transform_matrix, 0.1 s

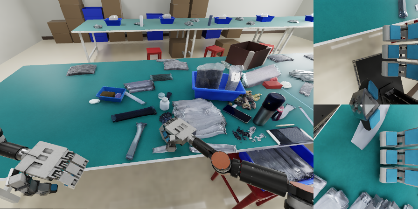R 542 -60 5, -6 3 -100, -99 -9 6, 13, tips -99 -71 132, -87 -92 122, -62 -109 119, -37 -125 115. L 310 350 81, 4 -3 -100, 31 -95 4, 18, tips -99 69 133, -89 99 125, -63 115 123, -36 126 115. Base. Head 0 41. Camera 126 1 652, 75 0 -66, 0 -100 1
right matrix: 0.087 -0.994 -0.060 0.542 -0.996 -0.089 0.031 -0.060 -0.036 0.057 -0.998 0.005; gripper: 0.013; thumb: -0.099 -0.071 0.132; index: -0.087 -0.092 0.122; middle: -0.062 -0.109 0.119; ring: -0.037 -0.125 0.115
left matrix: 0.950 0.310 0.037 0.310 0.312 -0.950 -0.032 0.350 0.025 0.042 -0.999 0.081; gripper: 0.018; thumb: -0.099 0.069 0.133; index: -0.089 0.099 0.125; middle: -0.063 0.115 0.123; ring: -0.036 0.126 0.115
base: 0.000 0.000 0.000
head: 0.000 0.717

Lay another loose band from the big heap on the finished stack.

right matrix: 0.087 -0.994 -0.060 0.542 -0.996 -0.089 0.031 -0.060 -0.036 0.057 -0.998 0.003; thumb: -0.098 -0.071 0.132; index: -0.086 -0.092 0.122; middle: -0.062 -0.109 0.118; ring: -0.037 -0.124 0.115
left gripper: 0.019; thumb: -0.099 0.070 0.133; index: -0.089 0.099 0.124; middle: -0.063 0.114 0.123; ring: -0.035 0.126 0.115
